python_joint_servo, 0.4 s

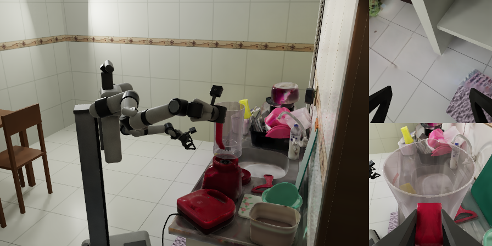R joints -18 81 31 -64 45 23 -99, 471 -564 427, 66 67 -34, 71 -70 0, 26. L joints 7 11 2 -98 -6 40 -3, 592 286 -86, 75 15 -65, 0 -97 -23, 89. Torso joints 695. Base. Camera 9 -1764 857, 23 91 -34, 97 -25 0
right.servo_j([-0.315, 1.413, 0.542, -1.117, 0.786, 0.393, -1.733])
right.gripper.move(0.026)
left.servo_j([0.118, 0.198, 0.042, -1.716, -0.103, 0.700, -0.047])
left.gripper.move(0.089)
torso.move(0.695)
base.move(0.000, 0.000, 0.000)

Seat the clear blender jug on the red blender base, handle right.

right.servo_j([-0.258, 1.413, 0.611, -1.136, 0.791, 0.399, -1.733])
right.gripper.move(0.000)
